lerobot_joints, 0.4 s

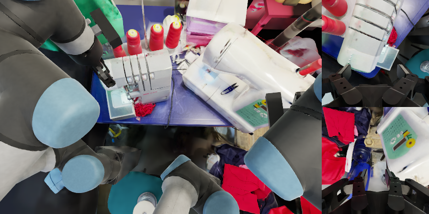R joints -207 -127 123 -107 -113 -132, 291 -340 710, 9 -50 -86, 98 18 0, 34. L joints -205 -119 115 -88 -91 17, 320 224 680, 2 -2 -100, -67 -74 0, 85. Camera 148 6 1112, 24 5 -97, 24 -97 1
{"right_j1.pos": -207.3, "right_j2.pos": -126.6, "right_j3.pos": 123.3, "right_j4.pos": -106.5, "right_j5.pos": -113.5, "right_j6.pos": -132.2, "right_grip.pos": 40, "left_j1.pos": -204.9, "left_j2.pos": -118.8, "left_j3.pos": 115.1, "left_j4.pos": -87.7, "left_j5.pos": -90.6, "left_j6.pos": 16.8, "left_grip.pos": 100}

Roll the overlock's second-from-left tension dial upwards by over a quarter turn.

{"right_j1.pos": -208.4, "right_j2.pos": -126.4, "right_j3.pos": 122.5, "right_j4.pos": -106.1, "right_j5.pos": -113.1, "right_j6.pos": -132.7, "right_grip.pos": 41, "left_j1.pos": -204.9, "left_j2.pos": -118.8, "left_j3.pos": 115.1, "left_j4.pos": -87.7, "left_j5.pos": -90.6, "left_j6.pos": 16.8, "left_grip.pos": 100}
